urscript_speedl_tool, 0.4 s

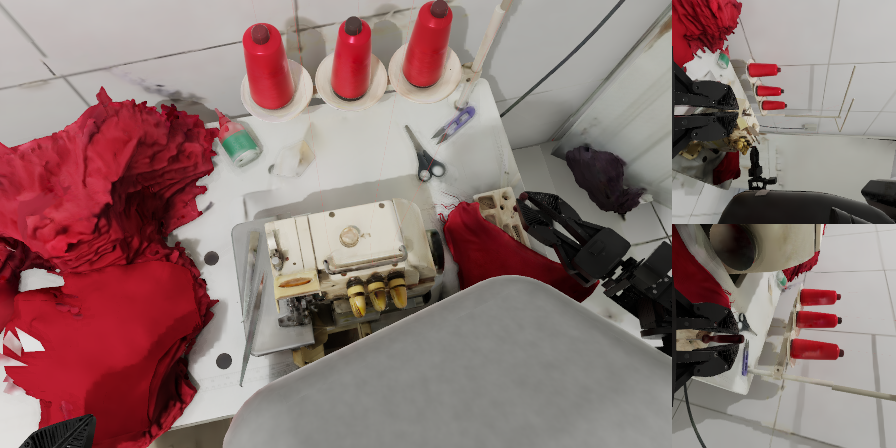R 314 758 277, -65 17 74, 74 -10 67, 13. L -256 532 -48, 63 9 77, 77 0 -63, 0. Camera 856, 0 95 30, 100 0 0

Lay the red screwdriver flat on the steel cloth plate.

speedl(in_tool([0.391, -0.257, 0.084, 0.83, 0.74, -1.02]), a=5) # right
rq_move(255) # right
speedl(in_tool([0.000, 0.000, 0.000, 0.00, 0.00, 0.00]), a=5) # left
rq_move(255) # left
